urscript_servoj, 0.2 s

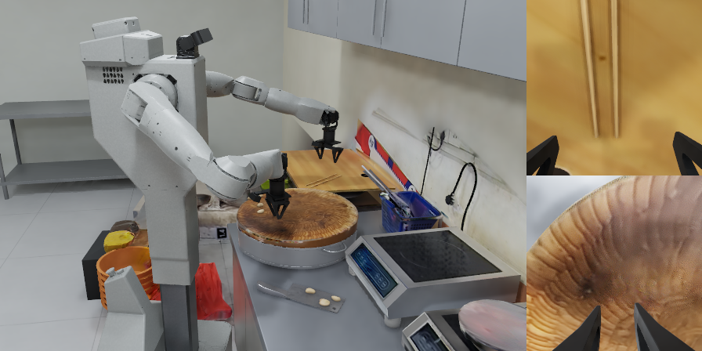R joints -65 -41 94 113 38 44 74, 423 -43 177, 2 0 -100, -51 86 -1, 27. L joints 66 64 -82 -62 -16 -42 67, 617 593 201, 0 -3 -100, -76 65 -2, 89. Camera 563 -1684 935, -11 93 -34, 99 12 0
servoj([-1.1278, -0.7142, 1.6448, 1.9710, 0.6686, 0.7598, 1.2958]) # right
rq_move(180) # right
servoj([1.1529, 1.1158, -1.4314, -1.0790, -0.2879, -0.7247, 1.1697]) # left
rq_move(3) # left

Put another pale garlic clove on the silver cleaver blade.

servoj([-1.1065, -0.6462, 1.6411, 1.9806, 0.6637, 0.7717, 1.3281]) # right
rq_move(175) # right
rq_move(0) # left
